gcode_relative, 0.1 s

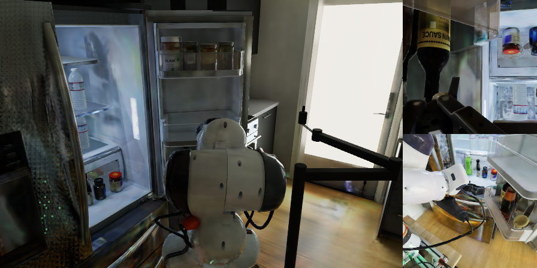R 355 -276 244, 87 -9 -48, 9 100 -1, 78. Camera -406 456 789, 65 -68 -34, -72 -69 0

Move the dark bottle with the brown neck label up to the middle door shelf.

G91 G1 X-7.4 Y-10.8 Z-1.3 A0.0 B0.4 C-2.4 S78.1
